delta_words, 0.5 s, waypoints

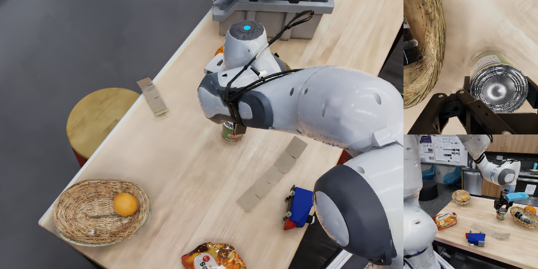R 88 923 575, -1 100 -1, 12 0 -99, 68. Camera 997, 0 87 50, 100 0 0

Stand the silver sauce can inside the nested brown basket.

R right 3 up 89 near 1 tipaway 0 close 40
